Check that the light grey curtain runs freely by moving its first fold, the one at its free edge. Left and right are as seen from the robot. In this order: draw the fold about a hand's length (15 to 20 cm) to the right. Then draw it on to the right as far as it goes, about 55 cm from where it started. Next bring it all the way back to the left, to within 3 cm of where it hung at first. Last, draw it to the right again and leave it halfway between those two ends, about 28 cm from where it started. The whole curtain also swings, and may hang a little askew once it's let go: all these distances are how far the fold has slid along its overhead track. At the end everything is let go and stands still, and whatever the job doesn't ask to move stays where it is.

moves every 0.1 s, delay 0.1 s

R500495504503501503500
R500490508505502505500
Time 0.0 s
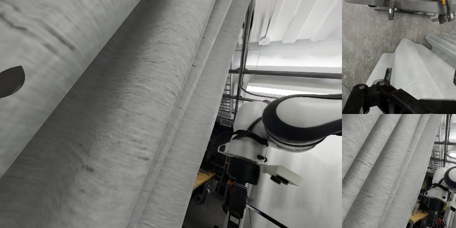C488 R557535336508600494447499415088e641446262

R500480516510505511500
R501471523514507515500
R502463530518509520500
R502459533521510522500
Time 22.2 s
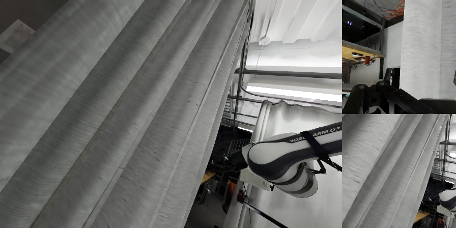C488 R564507409468556577408501461088e624443262

hold
hold
hold
hold
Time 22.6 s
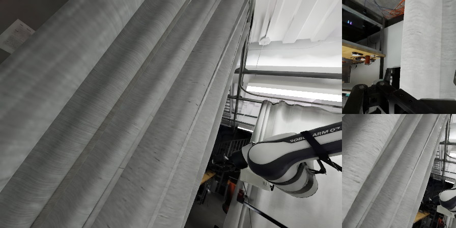C488 R564507409468555577408501461088e624443262

done
